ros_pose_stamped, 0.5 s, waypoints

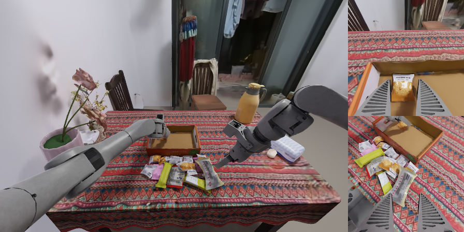R 451 -198 152, 28 25 -93, 67 -74 0, 68. L 764 94 38, 70 -3 -72, -4 -100 0, 68. Base. Camera 49 23 677, 82 0 -57, 0 -100 0
right_pose: {position: {x: 0.4508, y: -0.1976, z: 0.1521}, orientation: {x: -0.916, y: -0.352, z: -0.180, w: 0.067}}
right_gripper: {position: 0.0676}
left_pose: {position: {x: 0.7639, y: 0.0943, z: 0.0381}, orientation: {x: 0.926, y: -0.017, z: 0.376, w: 0.007}}
left_gripper: {position: 0.0679}
base: {forward: 0.0000, left: 0.0000, turn_left: 0.000}

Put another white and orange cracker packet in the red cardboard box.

right_pose: {position: {x: 0.4508, y: -0.1976, z: 0.1522}, orientation: {x: -0.916, y: -0.352, z: -0.180, w: 0.067}}
right_gripper: {position: 0.0670}
left_pose: {position: {x: 0.7601, y: 0.0940, z: 0.0902}, orientation: {x: 0.927, y: -0.019, z: 0.373, w: 0.009}}
left_gripper: {position: 0.0699}
